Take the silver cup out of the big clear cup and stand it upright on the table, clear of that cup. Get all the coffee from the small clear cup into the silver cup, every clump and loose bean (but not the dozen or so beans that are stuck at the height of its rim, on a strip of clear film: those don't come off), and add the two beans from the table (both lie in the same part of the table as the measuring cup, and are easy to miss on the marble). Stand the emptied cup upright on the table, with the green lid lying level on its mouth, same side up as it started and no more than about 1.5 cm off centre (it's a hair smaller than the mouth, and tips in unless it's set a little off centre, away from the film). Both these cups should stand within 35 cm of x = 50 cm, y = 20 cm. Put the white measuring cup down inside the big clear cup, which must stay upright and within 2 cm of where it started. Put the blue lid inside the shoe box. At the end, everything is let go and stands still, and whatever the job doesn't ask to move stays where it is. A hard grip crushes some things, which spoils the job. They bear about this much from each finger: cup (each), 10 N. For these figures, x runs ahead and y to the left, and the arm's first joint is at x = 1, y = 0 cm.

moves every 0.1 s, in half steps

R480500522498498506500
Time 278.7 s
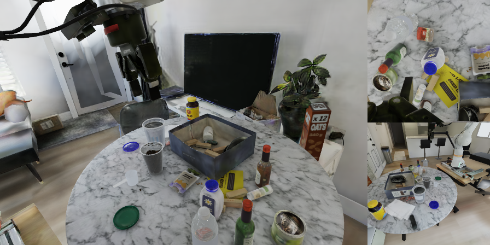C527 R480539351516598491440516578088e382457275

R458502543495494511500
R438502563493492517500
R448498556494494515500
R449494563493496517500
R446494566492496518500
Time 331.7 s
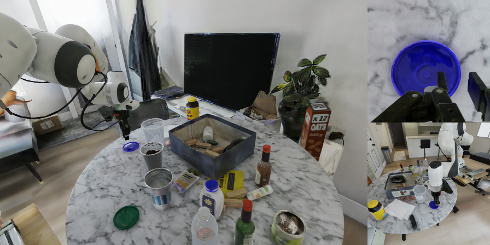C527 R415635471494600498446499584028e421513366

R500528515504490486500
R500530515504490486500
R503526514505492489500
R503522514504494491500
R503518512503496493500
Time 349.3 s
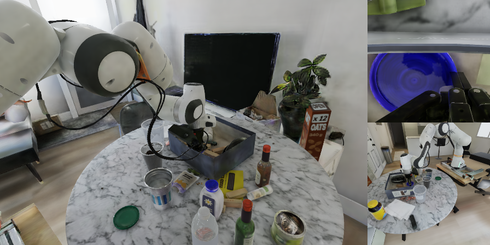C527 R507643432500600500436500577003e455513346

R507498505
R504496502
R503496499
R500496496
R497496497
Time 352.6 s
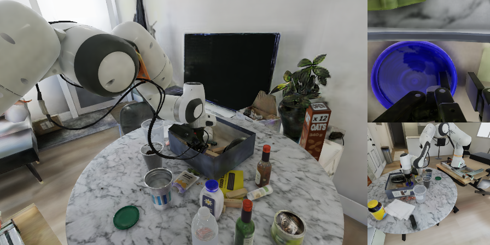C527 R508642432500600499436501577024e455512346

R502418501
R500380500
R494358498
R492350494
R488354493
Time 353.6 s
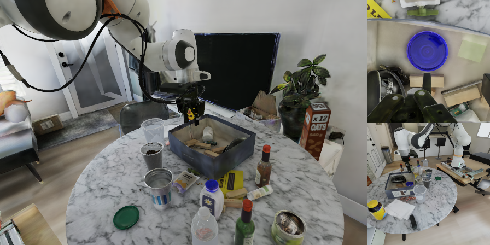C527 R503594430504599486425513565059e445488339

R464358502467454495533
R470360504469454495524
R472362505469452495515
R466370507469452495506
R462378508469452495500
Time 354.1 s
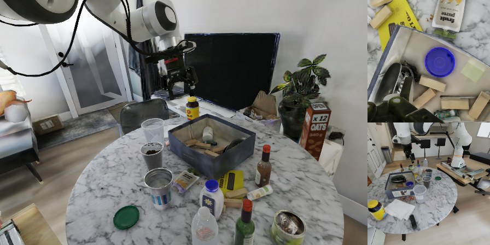C527 R495567427516593468412528539088e436482341

R446398505468452497500
R433414504468452497500
R421440501470456498500
R414460498472458499500
R424476495476464500500
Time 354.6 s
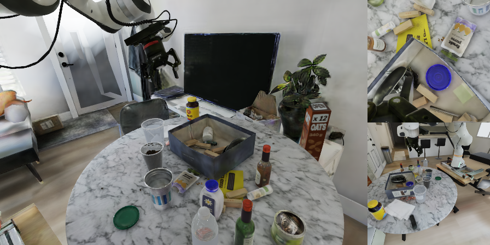C527 R481552426529585456407536510088e427479342

R421490490477466499500
R419496485478466499500
R412500482477466499500
R407502479476464500500
R404504480474462500500
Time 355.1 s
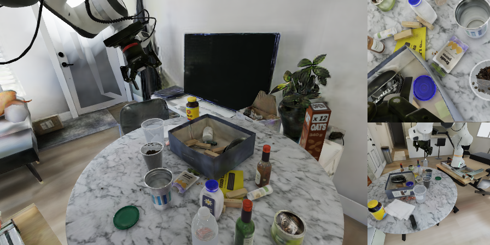C527 R465552423539578451408538488088e421475341

R414506483477464499500
R419522485475462498500
R426536485470460498500
R446534490476466500500
R457552494476466500500
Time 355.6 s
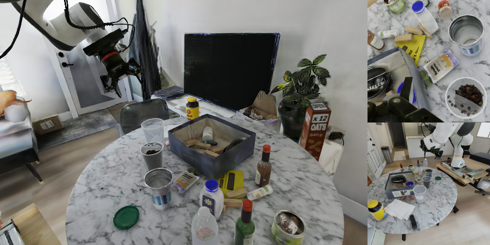C527 R451556419552569449415538465088e415473341

R468566499474464500500
R477564503478468501500
R482582512478468501500
R488596519479468504500
R492606523479468504500
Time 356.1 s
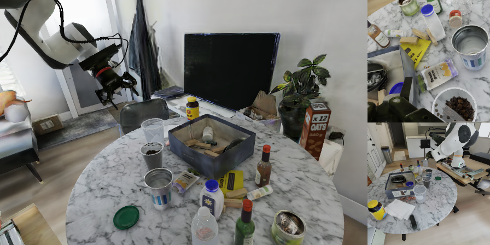C527 R447566416563559449424535446088e413475344

R493616525479466504500
R493620525477466503500e491550551
R493620525476466505500
R493618525476466505500
R495618526477466503500
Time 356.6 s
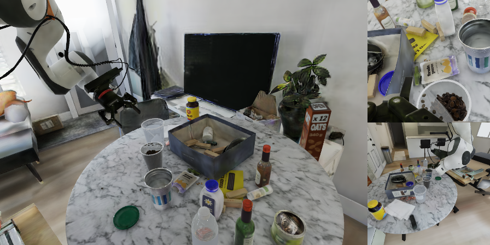C527 R447585416573550454436528428088e412482351

R496618524477468503500
R496620524475468502500
R494622524475468502500
R494622524475468502500
R495622522475468502500
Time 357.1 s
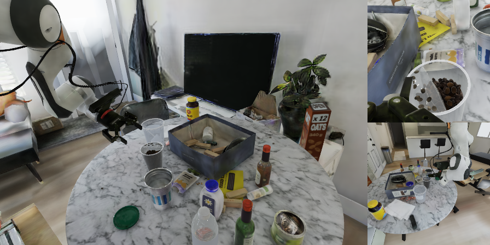C527 R447603417582542462451518415088e411492358

R495622522475468502500
R495616522475470502500
R494594519481478505500
R493584521483480504500
R494574524485482504500
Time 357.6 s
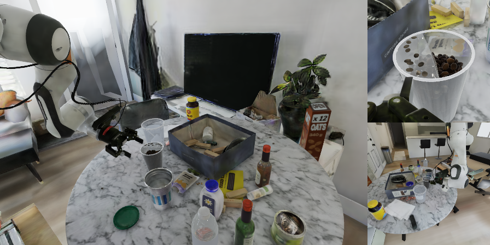C527 R447617416588536470464509407088e410501363

R495568526487484505500
R494566524487486505500
R494560524489488504500
R494556524489490504500
R494552524491492505500
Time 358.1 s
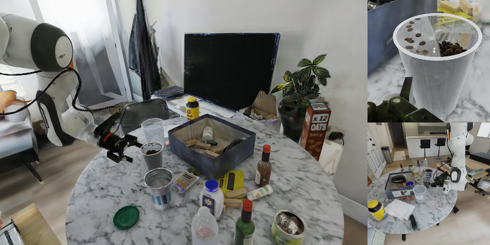C527 R447623416591534474471504404088e409505365

R494552524491492505500
R494552524491492505500
R494552524491492505500
R494546524491494505500
R494540524493496506500
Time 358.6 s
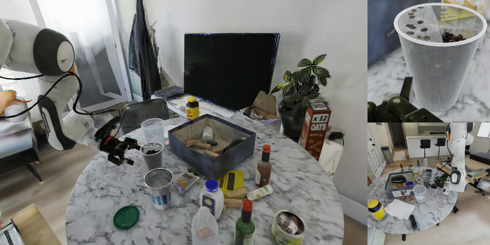C527 R447627416591533476474502403088e408507366

R494534524496496505500
R494532524496496505500
R495530522496498505500
R493532521496498505500
R495528517
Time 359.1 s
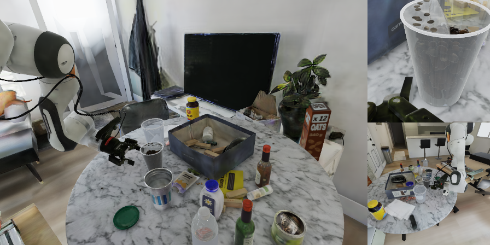C527 R447629418591533477475500403088e408509367

R495520511
R498512506
hold
hold
R499496497
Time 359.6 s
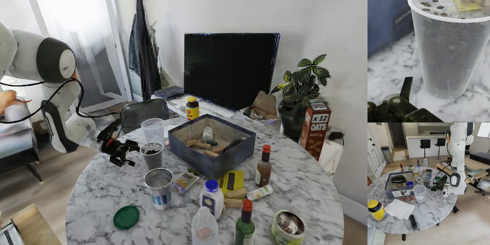C527 R447631420591534477476499403088e407512368

R498496495
R499496493
R499496493
R499496493
R498496495
R500496496
R499496497
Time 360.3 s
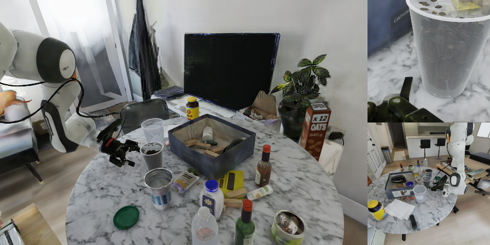C527 R446631420591534476475499403088e407512368

R501494498
R501494498
R519500495
R538508492
R553514488
R560520487
R547516492
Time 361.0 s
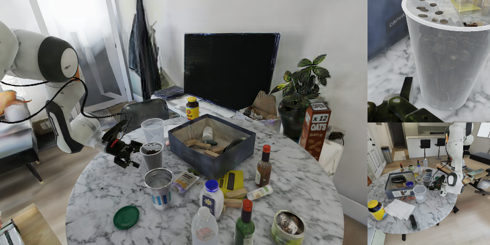C527 R453633418590534474473499404088e409512368

R541514496
R535514500500492500500
R532514501500492500500
R527510503500492500500
R525510502501492498500
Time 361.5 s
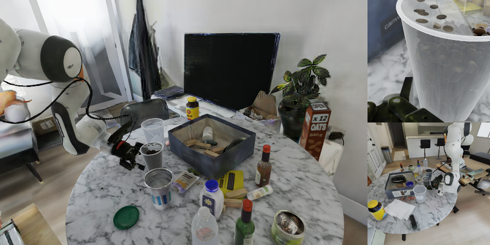C527 R458635416590535473472499404088e412512367

R524510504501492498500
R524510504501492498500
R525512502501492498500
R525512502500494500500
R523512503500494500500
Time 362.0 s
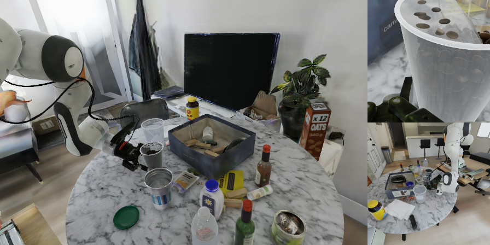C527 R461635415590535474472499404088e413512367

R517510505501494498500
R513510506501492498500
R510510507501492498500
R508510508501492498500
R508508508501492498500
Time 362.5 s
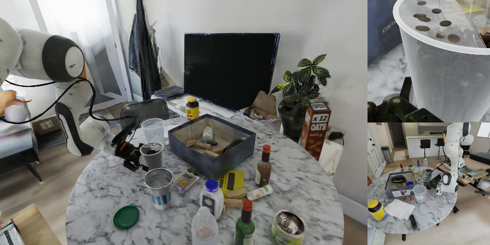C527 R462635415590535474473499404088e413512367

R508508508501494498500
R507508505
R506508502
R502508501
R500506500
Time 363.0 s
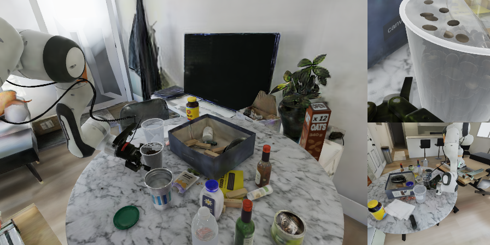C527 R463636416591534476475498403088e414512367

R497504501
R497502501
hold
hold
hold
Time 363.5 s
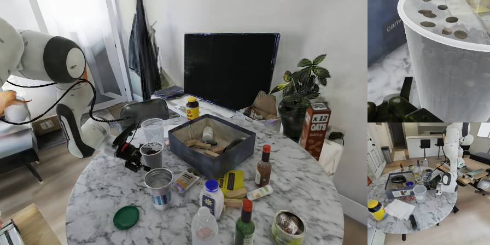C527 R463636416591534476475499403088e414513367

hold
hold
hold
hold
R500500500500500500488
R499500502500500500488
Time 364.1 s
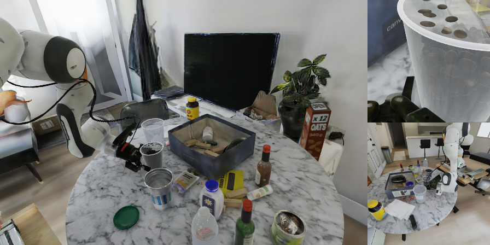C527 R463636416591534476475499403081e414513367

R499500502500500500491
hold
hold
hold
hold
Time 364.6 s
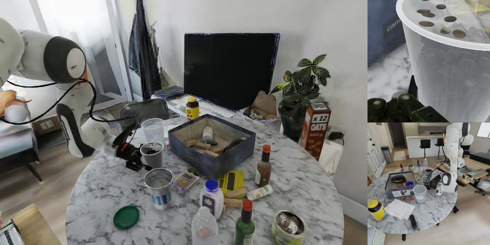C527 R463636416591534476475499403077e414512367

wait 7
R500490500
R500480500
R501470498
R501460498
R516448489515500496500
R528438480531500494500
R539430469545498491500
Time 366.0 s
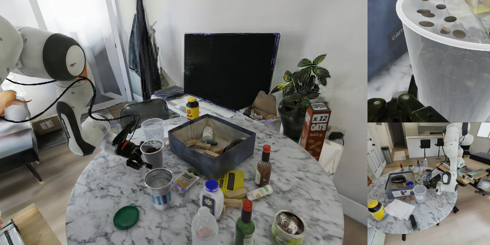C527 R464633417591534479474508404077e415510366

R543430460551498492500
R545430452553496492500
R544428449555496493500
R544428447556496491500
R543428446556498491500
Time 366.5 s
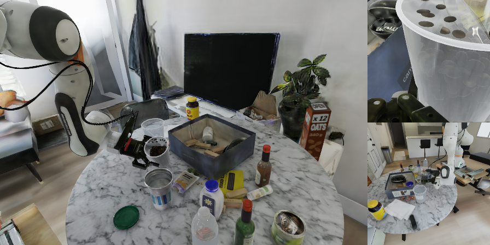C527 R472625414594533491476542412077e418499361

R543430446556498491500
R540430448557498494500
R540432448557496494500
R540432448557496494500
R529444454538498497500
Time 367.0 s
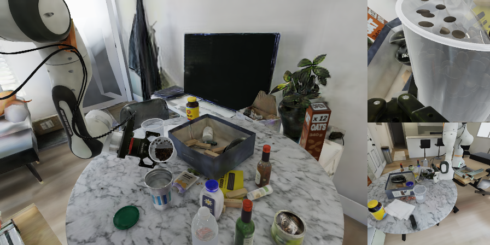C527 R480617409596528503481571432077e419490355

R517458461522498501500
R506468470510498502500
R501474477506498502500
R501476477
R502478479
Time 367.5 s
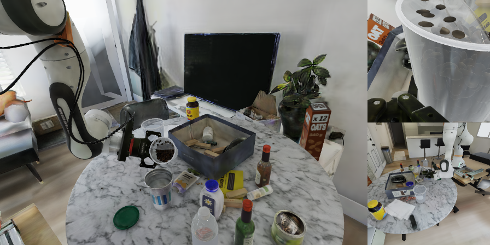C527 R481615407596528505481576437077e420487353

R503478482
R501482487
R499488493
R496494498
hold
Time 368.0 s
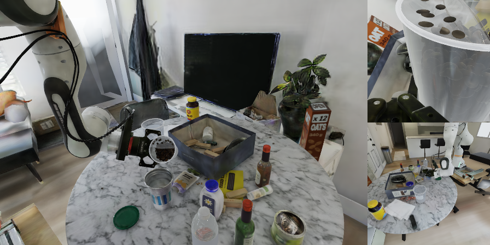C527 R481612405596528506481576438077e419484350

R498504504
R503506503
R504506502
R504506502
R503506503
